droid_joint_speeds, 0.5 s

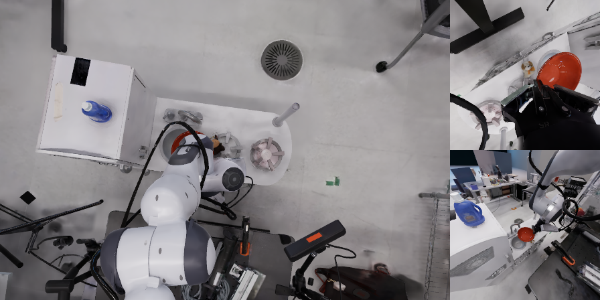R joints 16 65 -10 -104 90 158 -50, 534 47 124, 12 28 -95, 40 86 30, 8. Camera 470 -28 1474, 9 2 -100, 18 -98 0

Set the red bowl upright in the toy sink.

[0.07, 0.45, 0.01, 0.55, -0.09, 0.01, 0.28, 1.00]
